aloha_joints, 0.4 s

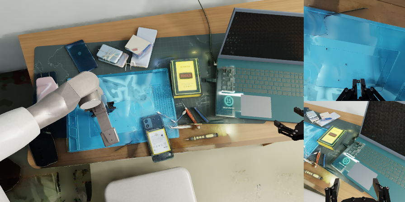R joints -55 29 79 -126 32 41 66, 255 -456 207, 76 28 -59, 33 -94 -1, 70. L joints -102 21 125 -84 -2 -23 -58, 435 92 25, 0 0 -100, -17 99 0, 7. Camera 153 -23 969, 30 -6 -95, -21 -98 0
[-1.774, 0.368, 2.181, -1.459, -0.038, -0.393, -1.016, 0.10, -0.955, 0.508, 1.385, -2.197, 0.560, 0.722, 1.156, 1.00]

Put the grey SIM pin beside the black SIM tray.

[-1.775, 0.408, 2.193, -1.287, -0.011, -0.598, -1.003, 0.03, -0.930, 0.586, 1.246, -2.168, 0.657, 0.698, 1.111, 1.00]
